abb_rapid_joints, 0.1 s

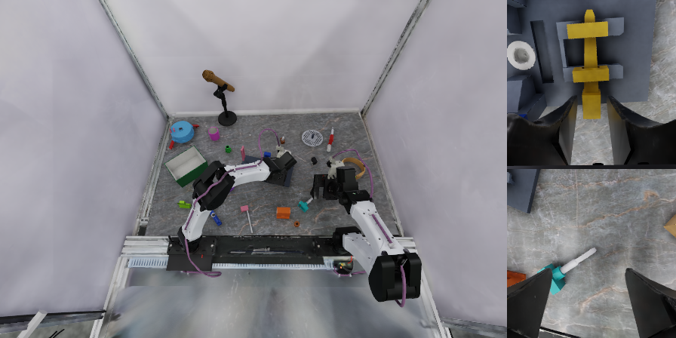R joints 5 50 27 -28 -10 8, 219 -248 84, 60 23 -77, 10 -97 -21, 85. L joints -54 123 88 -30 -18 -31, 304 -60 30, 48 -15 -87, -32 -95 -2, 32. Camera -173 0 971, 50 5 -87, 1 -100 -5
T_ROB_R: MoveAbsJ [5.3,49.8,26.7,-27.8,-9.7,7.6], vmax, fine, tool0;
T_ROB_R: g_MoveTo 84.6;
T_ROB_L: MoveAbsJ [-54.2,122.7,88.0,-30.2,-18.0,-31.3], vmax, fine, tool0;
T_ROB_L: g_MoveTo 32.0;

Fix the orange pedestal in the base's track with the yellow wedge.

T_ROB_L: g_MoveTo 28.0;
